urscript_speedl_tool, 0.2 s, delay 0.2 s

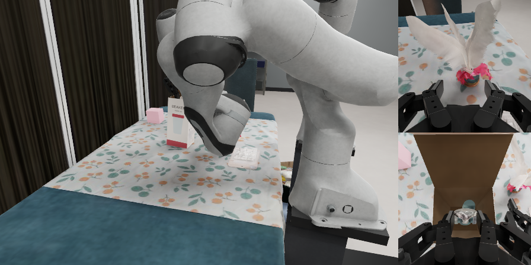R -64 239 1064, 11 91 41, 93 5 -36, 35. L 97 356 1047, 27 56 79, 94 2 -33, 65. Camera 437, 0 34 94, 100 0 0

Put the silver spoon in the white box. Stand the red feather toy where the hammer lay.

speedl(in_tool([0.002, 0.001, -0.001, -0.01, -0.02, 0.00]), a=5) # right
rq_move(254) # right
speedl(in_tool([-0.004, -0.002, 0.004, 0.00, 0.00, 0.00]), a=5) # left
rq_move(59) # left
